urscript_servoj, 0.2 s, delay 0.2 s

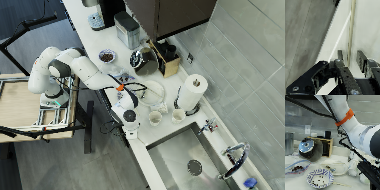R joints -3 39 -33 -98 26 131 -1, 575 -343 18, 0 0 -100, 71 70 0, 31. Camera 625 -707 1307, 2 46 -89, 100 -6 0
servoj([-0.0459, 0.6802, -0.5685, -1.7131, 0.4569, 2.2782, -0.0254])
rq_move(166)

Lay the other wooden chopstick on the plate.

servoj([-0.0579, 0.7030, -0.5575, -1.6938, 0.4679, 2.2849, -0.0323])
rq_move(168)
